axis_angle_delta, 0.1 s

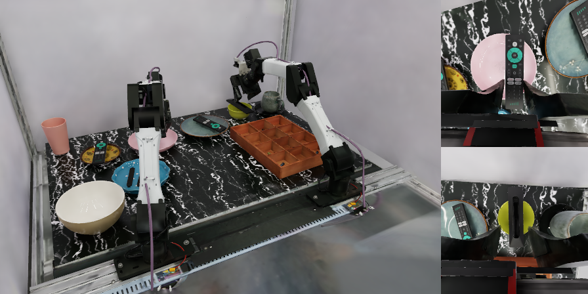R 637 -305 108, 72 6 -69, 9 -100 0, 65. L 553 116 85, 61 -18 -77, -25 -97 3, 44. Camera -633 421 705, 78 -37 -51, -44 -90 0

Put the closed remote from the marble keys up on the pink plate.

right position: -0.1 0.1 0.2; rotation: 0.94 0.03 0.34 0.2
left position: -0.3 0.2 -1.2; rotation: 0.73 0.57 -0.38 2.3; gripper: 2.9
